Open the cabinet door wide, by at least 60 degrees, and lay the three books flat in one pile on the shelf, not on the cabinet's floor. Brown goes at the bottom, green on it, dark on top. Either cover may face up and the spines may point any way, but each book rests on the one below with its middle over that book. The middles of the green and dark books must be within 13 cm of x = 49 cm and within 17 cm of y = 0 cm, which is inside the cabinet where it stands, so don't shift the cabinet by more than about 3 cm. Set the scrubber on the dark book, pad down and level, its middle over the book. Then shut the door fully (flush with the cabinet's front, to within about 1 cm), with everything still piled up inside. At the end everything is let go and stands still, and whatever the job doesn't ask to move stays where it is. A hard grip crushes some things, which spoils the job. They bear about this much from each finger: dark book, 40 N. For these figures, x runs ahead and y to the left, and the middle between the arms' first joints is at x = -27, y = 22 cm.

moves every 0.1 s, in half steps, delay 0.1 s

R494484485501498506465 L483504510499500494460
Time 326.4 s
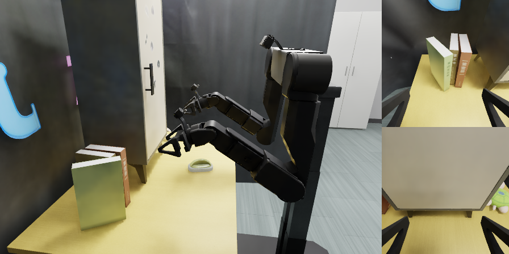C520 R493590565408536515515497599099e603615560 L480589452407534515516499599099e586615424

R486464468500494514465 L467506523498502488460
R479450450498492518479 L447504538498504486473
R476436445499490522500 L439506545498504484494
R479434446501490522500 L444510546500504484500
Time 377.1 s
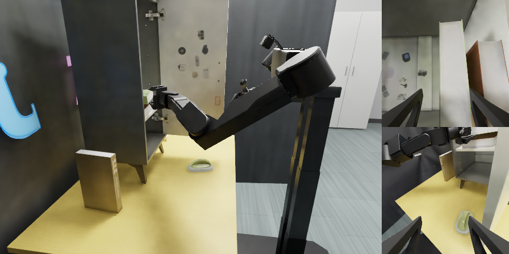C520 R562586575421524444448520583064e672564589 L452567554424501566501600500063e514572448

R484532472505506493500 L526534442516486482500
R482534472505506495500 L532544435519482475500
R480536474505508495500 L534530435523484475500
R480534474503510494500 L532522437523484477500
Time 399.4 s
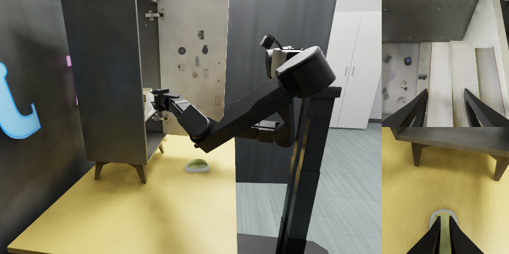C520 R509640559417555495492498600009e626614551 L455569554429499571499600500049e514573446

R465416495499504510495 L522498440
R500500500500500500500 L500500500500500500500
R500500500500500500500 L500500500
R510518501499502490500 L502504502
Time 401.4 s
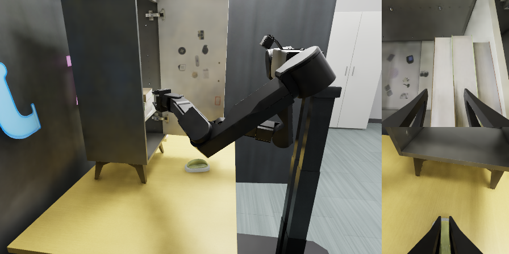C520 R506633558415552495493498600021e624615550 L457569549430499572499600500049e514574440

R534598510500488488533 L459504512
R533594508500488488520 L468494514
R531586504500490488508 L473492512
R525566503501492490500 L478496505
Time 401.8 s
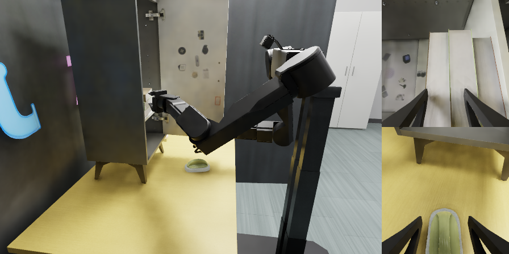C520 R509647559416554489487500599063e625614554 L452571550430500572500600499049e513572443

R518554502501496492500 L476498503
R510548503501498494500 L474498503
R506548499501498494500 L474498502
R506544501 L476496501
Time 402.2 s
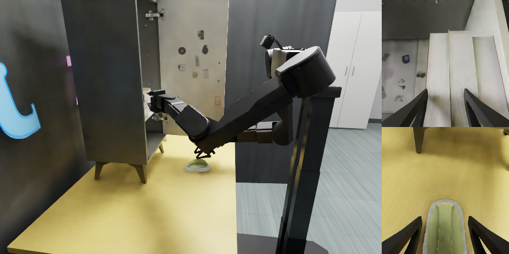C520 R511655559418556487485501599063e625613556 L451571551431500572500600500049e513571444

R502532502 L480496503
R502520502 L482496502
R504520501 L482496500
R502522502 L482496498
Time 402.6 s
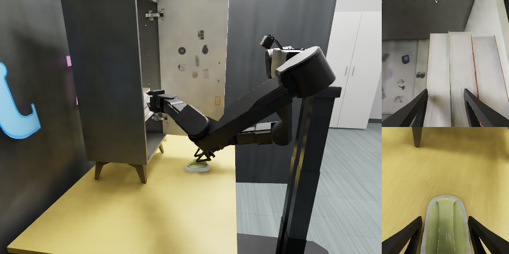C520 R511660559419557487485501599063e624614556 L450571551431500572500600500049e513571444

R502526502 L482496498
R503526504 L481496496498494500500
R503522504 L481498493498494500500
R505516503 L481496493e490484501
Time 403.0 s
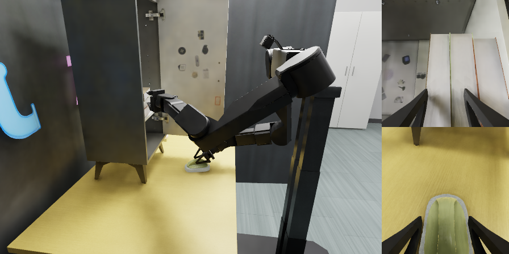C520 R510662558419557487485501599063e623614556 L450570552431500573500600500049e513571445

R505510503 L479496493e492484499
R505508505 L481496494
R505508503 L481502493
R505508503 L481502491
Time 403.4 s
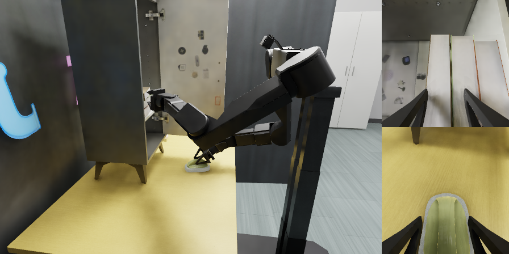C520 R510663558419557487485501599063e623614556 L451570553431500573500600500049e512570445

R505506503 L481502491
R502504502 L481502493
L481502491
L481502491
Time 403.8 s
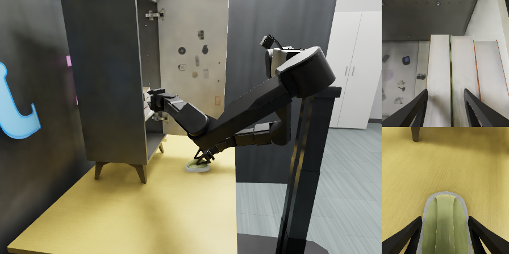C520 R510664559419558487484500599063e623614557 L451570553431500573500600500049e512570445

L481502493
L481502491
L481502491
L481502491
R502500500500500500492 L481502493
R500500500500500500492 L481502491
R500500500500500500485 L481502491
R502500502500500500485 L481502491
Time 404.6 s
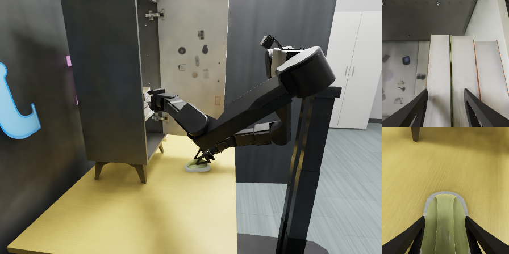C520 R510664559419558487484500599052e623614557 L451570553431500573500600500049e512570445

R502500500500500500485 L481502493
R500500500500500500485 L481502493
R498500500500500500485 L481502491
R500500500500500500485 L481502491
